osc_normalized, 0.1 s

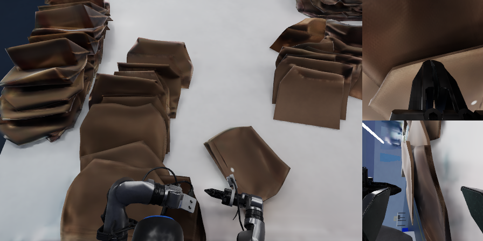R 243 -155 90, 27 95 -14, 15 -18 -97, 81. L 191 -2 123, 0 10 -100, -97 26 3, 0. Camera 48 -31 1028, 49 -1 -87, 2 -100 2

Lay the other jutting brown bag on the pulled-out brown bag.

[0.004, 0.013, -0.004, 0.003, -0.001, 0.018, -1.00, 0.000, 0.000, 0.000, 0.000, 0.000, 0.000, 1.00]
